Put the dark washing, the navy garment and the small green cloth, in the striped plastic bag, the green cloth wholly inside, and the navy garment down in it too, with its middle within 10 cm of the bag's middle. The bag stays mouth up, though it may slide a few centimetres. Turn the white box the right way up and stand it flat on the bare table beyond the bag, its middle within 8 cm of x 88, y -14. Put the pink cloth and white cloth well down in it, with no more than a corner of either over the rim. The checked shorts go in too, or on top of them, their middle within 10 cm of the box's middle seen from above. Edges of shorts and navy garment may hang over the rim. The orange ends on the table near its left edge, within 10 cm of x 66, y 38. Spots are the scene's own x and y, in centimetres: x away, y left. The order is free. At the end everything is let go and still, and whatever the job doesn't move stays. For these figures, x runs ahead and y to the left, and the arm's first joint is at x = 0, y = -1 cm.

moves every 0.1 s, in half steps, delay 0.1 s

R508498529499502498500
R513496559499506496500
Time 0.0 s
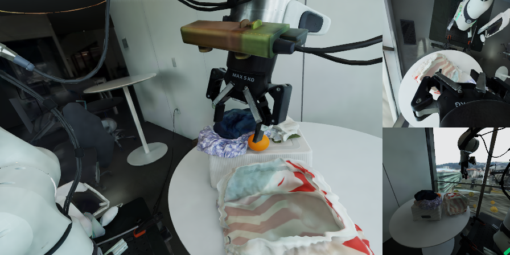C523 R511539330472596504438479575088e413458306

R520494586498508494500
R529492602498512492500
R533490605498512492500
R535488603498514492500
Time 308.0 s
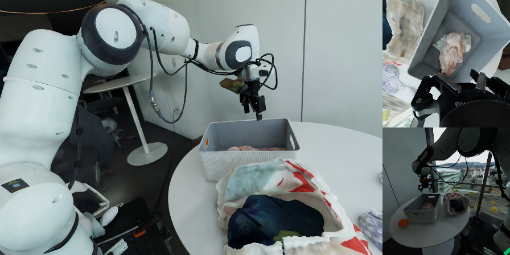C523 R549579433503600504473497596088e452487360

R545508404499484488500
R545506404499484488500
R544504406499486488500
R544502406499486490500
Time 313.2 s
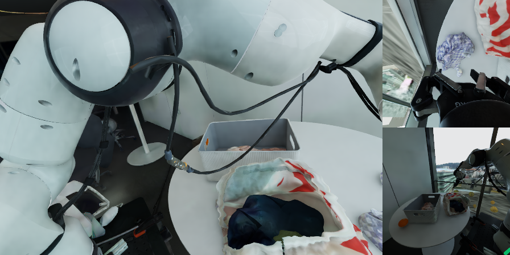C523 R613589317533590529433500574088e480495314

R496498499
R496500499
R496500501
R496500501
R496500501
R496500501
R496500501
R496500501
R496500501
R496500501
R496500501
R496500501
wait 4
R512522507
R526550512499502498500
R538574517499504496500
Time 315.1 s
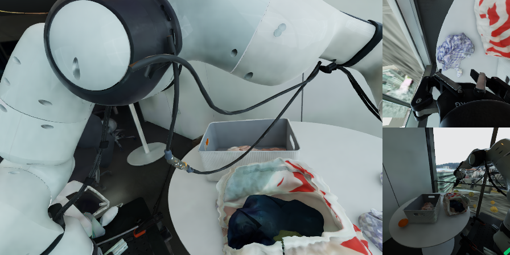C523 R613589317532590529433500575088e480496315

R553594519498506494500
R567602520497506490500
R573602520499508490500
R577600519499508490500
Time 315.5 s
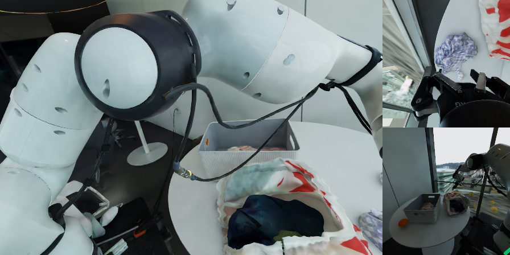C523 R615601320533590528434500575088e484502316

R577598519499508490500
R579596519499510490500
R576596522502508491500
R574594522502508491500
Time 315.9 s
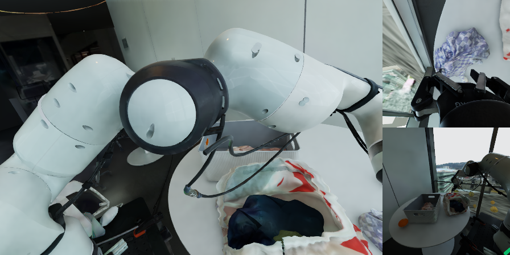C523 R621614323535590527435502576088e489515317

R569588519502506491500
R562574515500506492500
R552562509500506494500
R543552505500504494500
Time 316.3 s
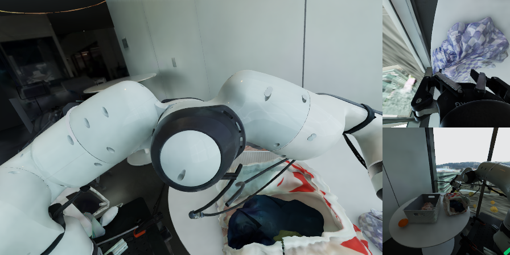C523 R627626326536589527436503577088e492529318

R535538499
R527536493
R522534488
R517532485
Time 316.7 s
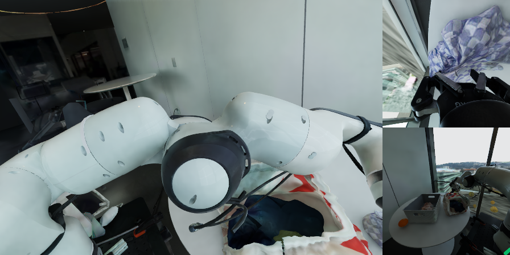C523 R630630328538588527436504577088e493538318

R515532486
R511534485
R509538485
R507536486
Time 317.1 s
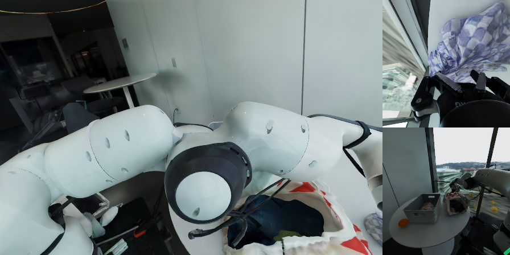C523 R631632329539588528436504577088e493542317

R506536484
R504536484
R502534483499504502460
R502532483499504502460
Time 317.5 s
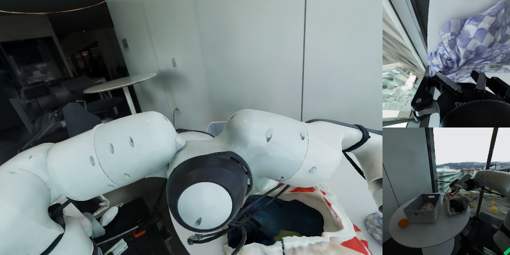C523 R632633329539588528436504577087e493546316

R499530482497504503460
R494536485497504505460
R493540487497504505460
R491542488497502505460
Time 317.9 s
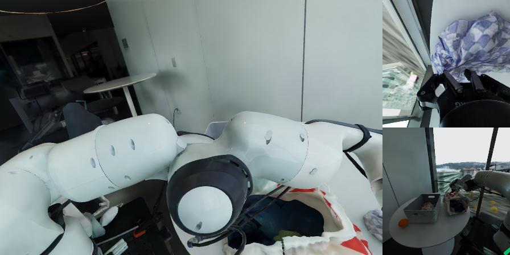C523 R633632328540587528437505578051e493547316

R488544487497502505460
R486548485498502507463
R486552485498502507472
R488548485497502505479
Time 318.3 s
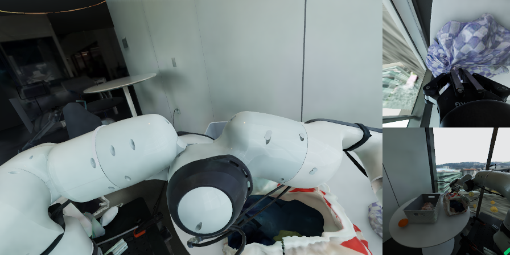C523 R634631329540587528437504577017e493547316

R487550483497504505487
R487546483497504505487
R489546482497504505487
R489546482497504505490e496536491
